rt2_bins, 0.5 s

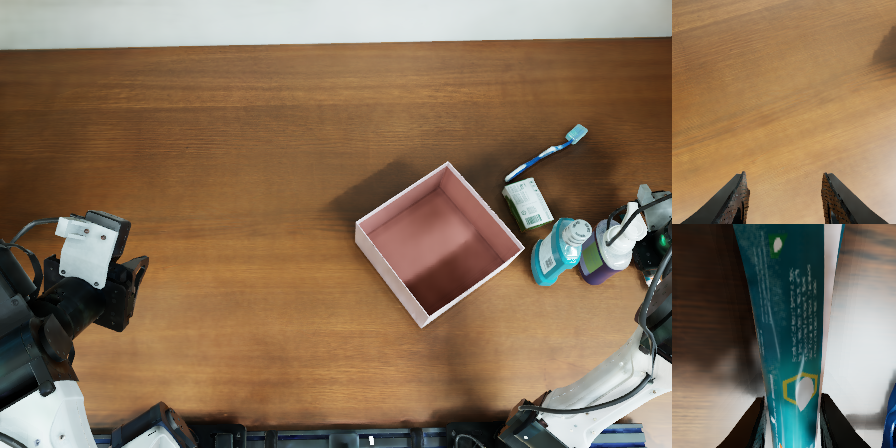R 283 -511 21, 1 -10 -100, 11 -99 10, 24. L 224 272 250, 70 -24 -68, -32 -95 0, 35. Camera -1 7 920, 37 0 -93, -1 -100 -1

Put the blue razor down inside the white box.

0 129 128 133 130 123 128 137 128 128 128 128 128 128 163
